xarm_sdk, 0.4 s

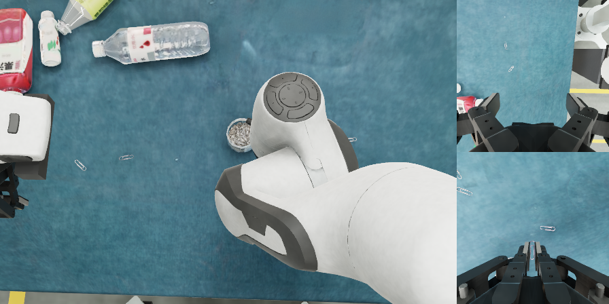R 417 -92 80, 1 0 -100, -92 40 -1, 7. L 333 253 306, -1 -1 -100, -100 -3 1, 85. Camera 169 -29 1013, 27 1 -96, 5 -100 0
right.set_servo_cartesian([417.4, -92.4, 80.2, -179.3, 0.4, -113.5])
right.set_gripper_position(66)
left.set_servo_cartesian([333.1, 252.7, 305.6, 179.6, -0.3, -88.3])
left.set_gripper_position(849)

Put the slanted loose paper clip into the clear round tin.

right.set_servo_cartesian([455.0, -61.7, 85.7, -180.2, -0.1, -102.0])
right.set_gripper_position(0)
